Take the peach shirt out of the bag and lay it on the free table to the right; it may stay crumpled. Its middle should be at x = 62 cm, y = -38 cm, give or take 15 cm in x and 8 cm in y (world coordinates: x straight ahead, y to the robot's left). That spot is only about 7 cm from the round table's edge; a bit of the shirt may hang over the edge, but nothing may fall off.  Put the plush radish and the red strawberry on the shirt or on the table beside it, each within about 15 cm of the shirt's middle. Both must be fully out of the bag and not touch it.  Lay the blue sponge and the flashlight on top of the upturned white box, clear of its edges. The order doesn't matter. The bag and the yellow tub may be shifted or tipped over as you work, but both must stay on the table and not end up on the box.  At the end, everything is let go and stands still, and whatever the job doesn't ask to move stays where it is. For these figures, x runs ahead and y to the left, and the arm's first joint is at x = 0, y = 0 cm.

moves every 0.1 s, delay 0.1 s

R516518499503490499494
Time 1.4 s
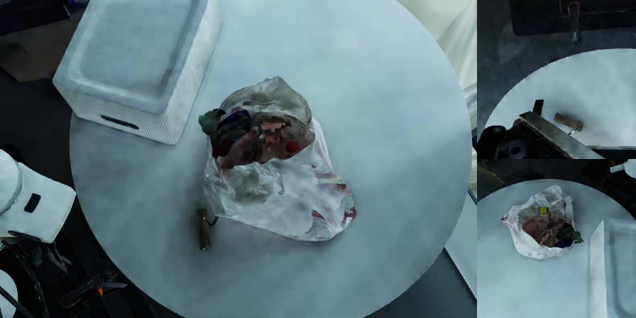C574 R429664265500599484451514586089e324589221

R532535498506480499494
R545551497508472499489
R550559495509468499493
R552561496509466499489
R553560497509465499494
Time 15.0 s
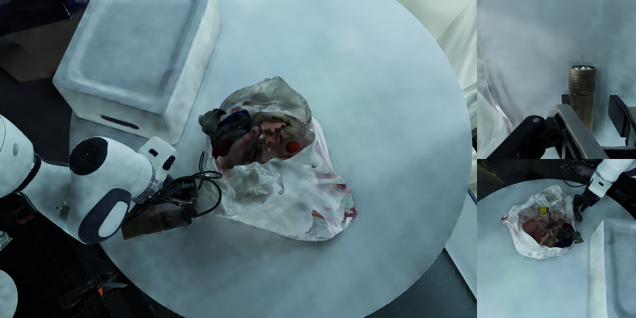C574 R468748297534594497407533484042e390596283

R509510500497498499460
R508507500497498499461
R507507499497498499470
R506507499497498499475
R504507498497499500475
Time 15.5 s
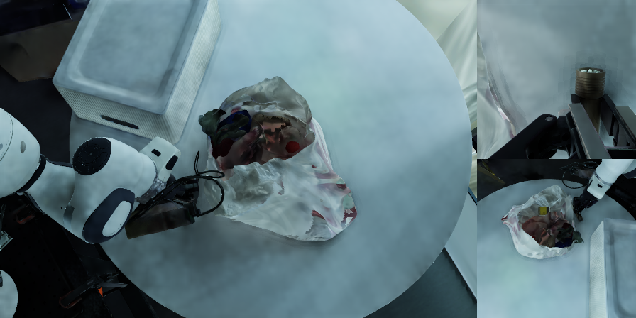C574 R469748298535594497408534483025e391598284

R503507497498499500475
R501507497
R500507496
R500507496
R500507496
R495495497
R491484497
R486472498
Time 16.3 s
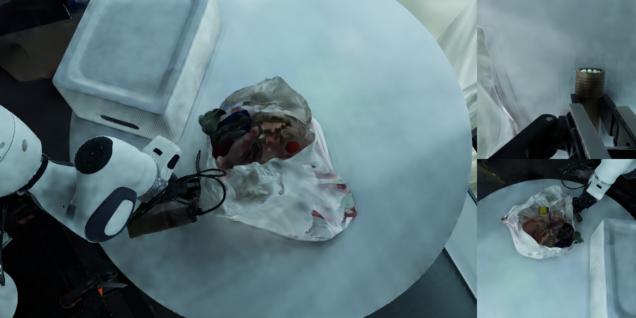C574 R470748298536593497408535482025e390597284

R481461499
R480465500
R480474500
R482484497502500503490
R486490495501500503490
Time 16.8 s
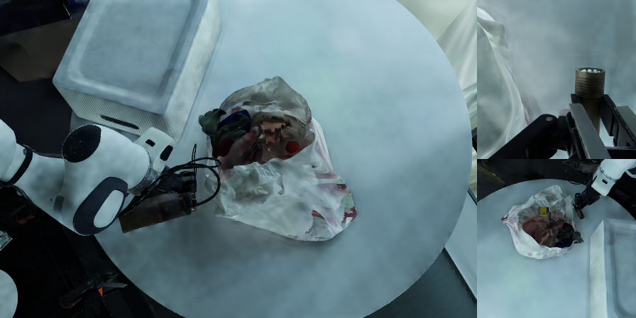C574 R468741299537593495409536481025e384593283

R488492495
R489492497
R491491499
R494492501
R497494502
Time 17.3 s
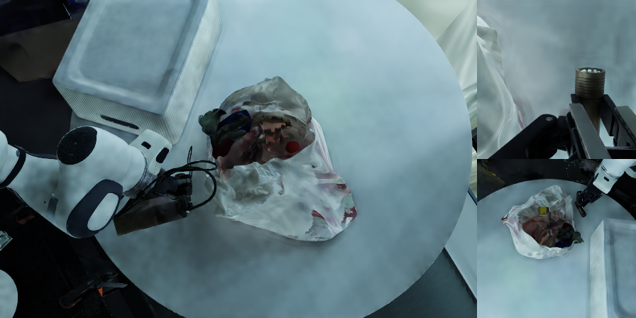C574 R466739297535593495408534481025e383591280

R499497501
hold
hold
R502502500
R502502500
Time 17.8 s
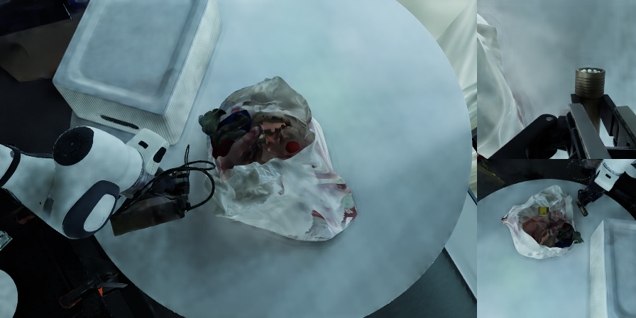C574 R465738297535594496408533481025e382590277

R502501500
R503501500
R503501500
R503501500
R503501500
R503501500
R503501500
R502501500
R502501500
R502501501
R502501501
hold
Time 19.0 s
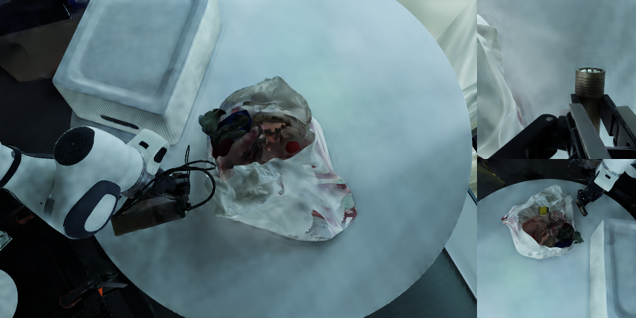C574 R465738297535594496408534480025e382590278

hold
hold
hold
hold
R497477503500500506490
